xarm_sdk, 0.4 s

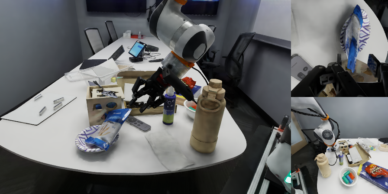R 471 181 146, 39 54 -75, 37 65 66, 49. Camera 78 566 448, 61 -67 -43, -73 -68 2
arm.set_servo_cartesian([471.3, 180.6, 146.1, 138.4, 3.1, 147.6])
arm.set_gripper_position(470)

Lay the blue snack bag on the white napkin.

arm.set_servo_cartesian([486.3, 194.8, 136.8, 137.0, 3.5, 147.5])
arm.set_gripper_position(471)
